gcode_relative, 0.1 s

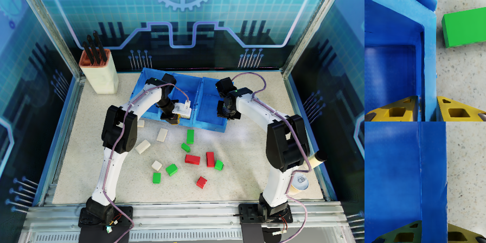R 412 -196 86, 34 -10 -93, -25 -97 2, 11. L 406 28 52, -11 -42 -90, -97 25 0, 13. Camera -118 22 918, 51 -2 -86, -2 -100 1

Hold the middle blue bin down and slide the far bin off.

T1 G91 G1 X0.0 Y-0.2 Z11.9 A0.0 B0.0 C0.0 S0.0
T2 G91 G1 X0.2 Y0.7 Z0.5 A0.0 B0.0 C0.0 S0.0
